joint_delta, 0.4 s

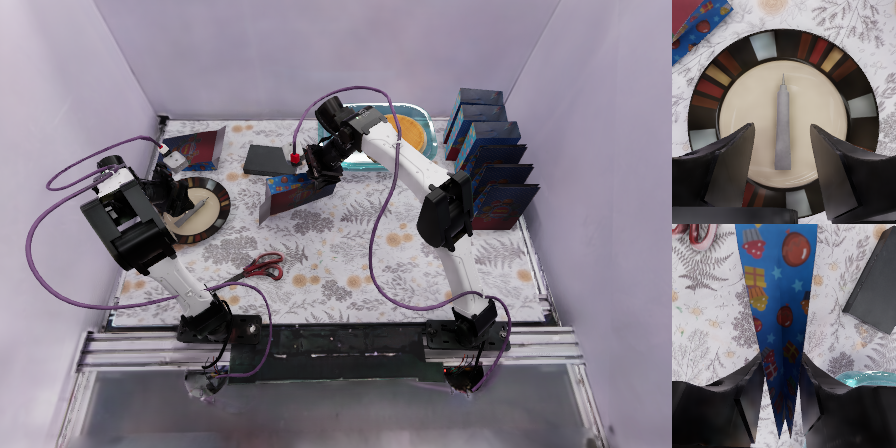R joints 41 129 127 -63 -33 -64, 347 83 165, -9 63 -77, 93 33 16, 29. L joints 38 101 66 -39 46 70, 337 444 79, 59 -46 -66, -61 -79 -1, 55. Camera -220 27 942, 49 0 -87, 2 -100 1

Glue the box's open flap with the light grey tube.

R500500500501499500471 L496525475556496509483
